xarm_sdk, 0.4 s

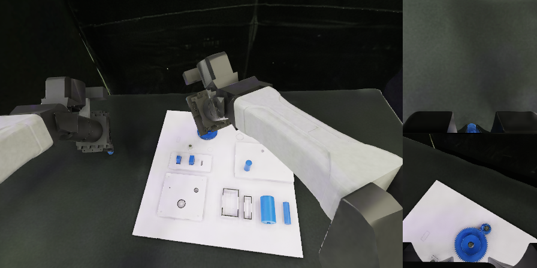R 525 -56 62, 58 21 -79, 35 -94 0, 50. L 496 237 35, 49 -1 -87, -3 -100 0, 11. Camera 182 -21 533, 57 -1 -82, -7 -100 -4
right.set_servo_cartesian([525.2, -56.1, 62.1, 179.9, -37.9, 20.6])
right.set_gripper_position(569)
left.set_servo_cartesian([495.6, 237.0, 35.3, -180.0, -29.4, -1.7])
left.set_gripper_position(121)

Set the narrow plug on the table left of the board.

right.set_servo_cartesian([541.6, -50.7, 52.9, 179.8, -37.8, 20.5])
right.set_gripper_position(564)
left.set_servo_cartesian([494.2, 235.9, 25.5, -180.2, -28.9, -1.8])
left.set_gripper_position(0)
